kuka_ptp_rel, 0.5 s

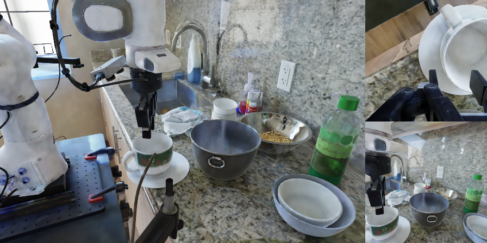R joints -4 -30 -26 -164 -18 133 14, 292 -145 335, -3 2 -100, 47 88 0, 41. Camera 160 -680 631, 35 82 -45, 92 -39 0

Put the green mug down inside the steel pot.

PTP_REL {A1 -0.35, A2 0.15, A3 -0.29, A4 -1.33, A5 0.04, A6 1.35, A7 -0.31}
GRIP(40.3)
